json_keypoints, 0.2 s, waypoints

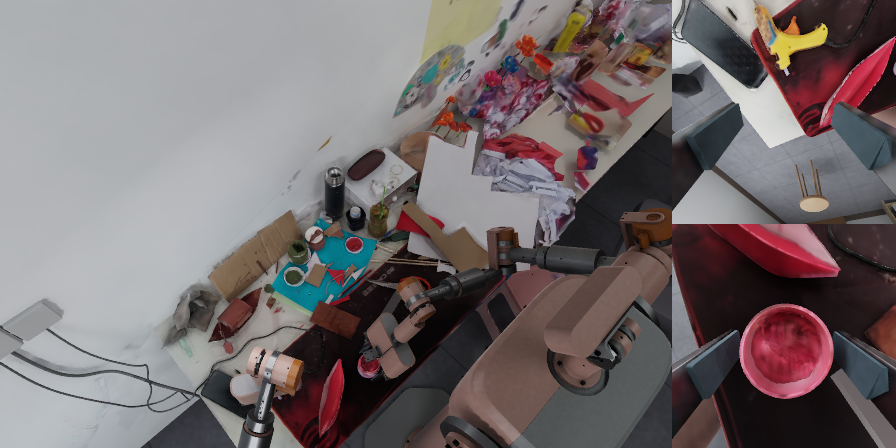R 303 103 40, 15 40 -90, 94 -33 1, 78. L 383 356 168, 0 0 -100, -46 -89 0, 78. Camera 106 402 1299, 40 -36 -84, -67 -74 0
{"right": {"points": [284.6, 55.2, 148.1, 256.8, 119.3, 39.0, 349.1, 86.8, 40.3]}, "left": {"points": [383.1, 355.8, 288.1, 360.9, 312.8, 167.9, 405.6, 399.8, 168.3]}}

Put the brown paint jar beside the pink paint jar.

{"right": {"points": [283.4, 58.2, 153.5, 255.0, 122.2, 44.5, 347.1, 88.8, 44.9]}, "left": {"points": [383.4, 355.8, 288.1, 361.0, 312.8, 167.9, 405.8, 400.0, 168.3]}}
